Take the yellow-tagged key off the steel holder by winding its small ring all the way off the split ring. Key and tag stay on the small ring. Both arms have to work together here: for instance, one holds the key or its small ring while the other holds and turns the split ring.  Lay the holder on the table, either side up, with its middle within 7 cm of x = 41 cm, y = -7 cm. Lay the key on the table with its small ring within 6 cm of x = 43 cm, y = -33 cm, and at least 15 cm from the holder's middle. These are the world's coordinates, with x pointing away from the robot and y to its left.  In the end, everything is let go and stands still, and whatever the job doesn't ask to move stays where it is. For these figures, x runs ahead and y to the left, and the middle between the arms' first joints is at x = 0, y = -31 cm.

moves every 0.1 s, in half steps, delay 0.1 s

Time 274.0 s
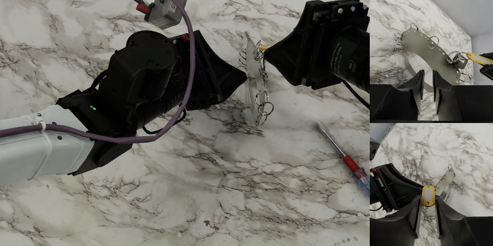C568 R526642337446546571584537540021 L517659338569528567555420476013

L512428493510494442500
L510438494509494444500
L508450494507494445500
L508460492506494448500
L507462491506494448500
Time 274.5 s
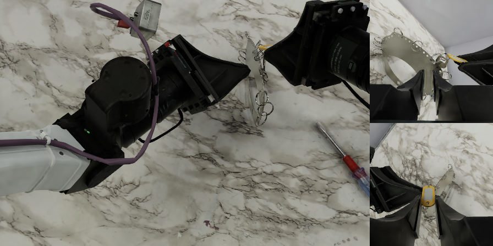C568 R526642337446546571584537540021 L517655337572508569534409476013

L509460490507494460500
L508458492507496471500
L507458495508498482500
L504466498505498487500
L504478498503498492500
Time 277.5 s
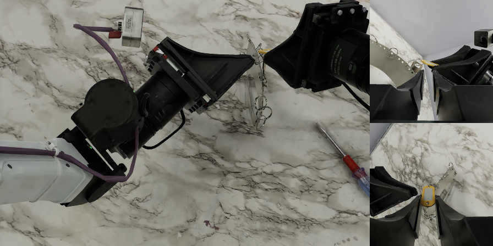C568 R526642337446548569584538539021 L517644335570490571515405472013

R500462506 L482520488495500509500
R500466504 L480520489495500509500
R500472504 L484524492495500509500
R500476506 L489528494495500509500
R500480504 L492532497495500509500
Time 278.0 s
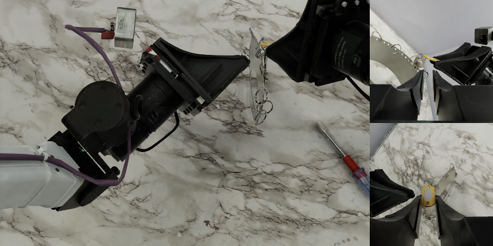C568 R526639337446547570584538539021 L515642333570489571514405471013

R500480506 L492534497493500509500
R500480506 L492534497493500509500
R500478506 L492534497493500509500
R500482506 L494528496494500507500
R500492504 L495518498
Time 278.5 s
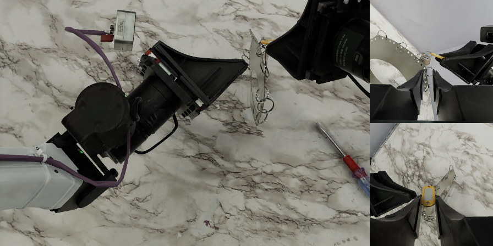C568 R526636337446546571584537540021 L514645333570493571517405474013

L497508499
R500504500
R500504500
R500504500
hold
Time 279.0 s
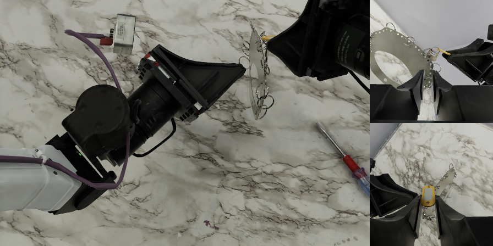C568 R526636337446546571584537540021 L514646332570494571518405474013

hold
hold
hold
hold
hold
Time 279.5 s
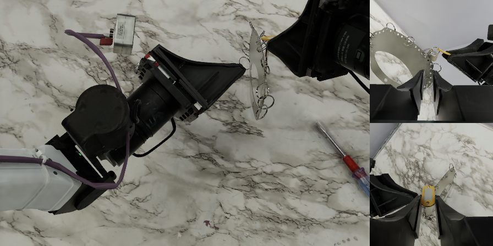C568 R526636337446546571584537540021 L514646333570494571518405475013

hold
hold
R501504502
hold
hold
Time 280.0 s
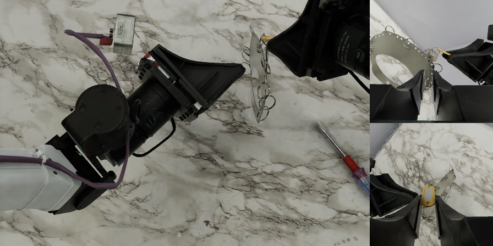C568 R526636337446546571584537540021 L514646333570494571518405475013

hold
hold
hold
hold
hold
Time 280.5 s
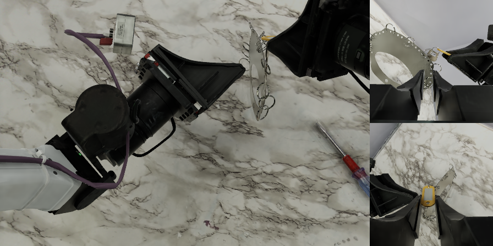C568 R526636337446546571584537540021 L514646333570494571518405475013

hold
hold
R500504500
R500504500
R500504500
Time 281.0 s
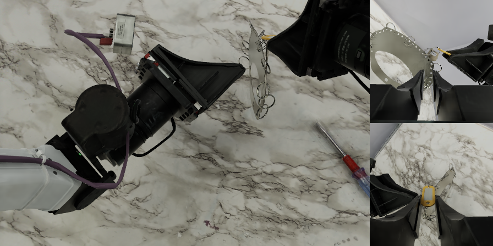C568 R526636337446546571584537540021 L514646333570494571518405474013

R500504500
R500504500
R500504500
R500504500
R500504500
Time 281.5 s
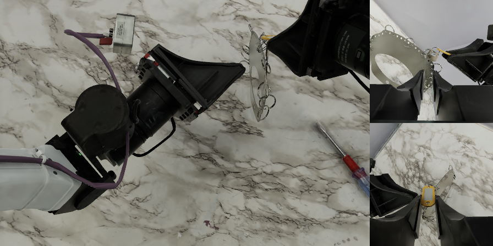C568 R526636337446546571584537540021 L514646333570494571518405474013

R500504500
R500504500
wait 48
L486498497501508502500
L472498494501514502500
L459494491500520500500
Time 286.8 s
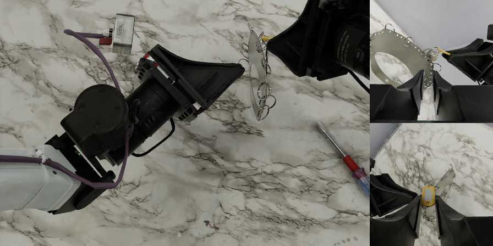C568 R526636337446546571584537540021 L512648333571496571519405475012

L457480485503524497500
R497500499500496500490 L467460479513530495500
R494500496500492500490 L476448478522534495500
R493500494500488500490 L487446479530536498500
R491500495500486500490 L492452480534536503500
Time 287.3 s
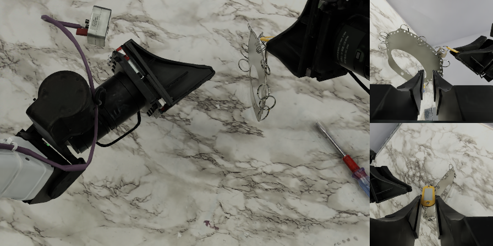C568 R526637336444546568582538542021 L503649334580496560518406470012

R491494495500486500490 L499454481537534506500
R490486498503484501490 L504454483541534505500
R493478499506484500490 L507452491544532506500
R493476499507484501490 L509454496544530506500
R494478496506484500490 L510466498542528508500
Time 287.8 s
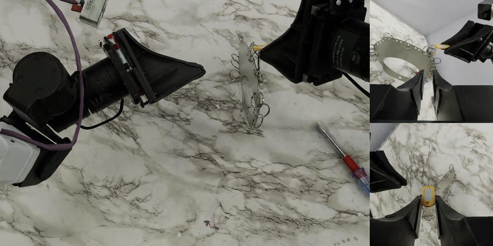C568 R524638336439547564579539548021 L502645333588490546515413452012

R494480496504484500490 L508474499541528509500
R494482496504484500490 L508478499541528509500
R493484494504484500490 L506478500541526509500
R493484494504486500490 L506478500541526509500
R493484494504486500490 L506478500541526509500
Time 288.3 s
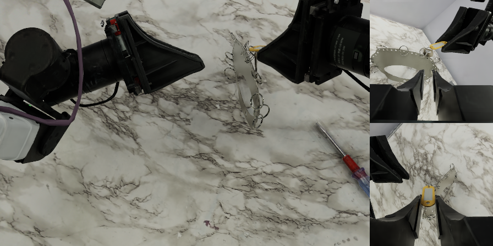C568 R522638335433547558574539554021 L502643334595486529511427432012

R493482494504484500490 L507480501541526509500
R493482494504484500490 L505482502539524510500
R493482494503484501490 L505486502538524512500
R494484492503484501490 L503490503536524513500
R494486492503484501490 L504494505534524514500
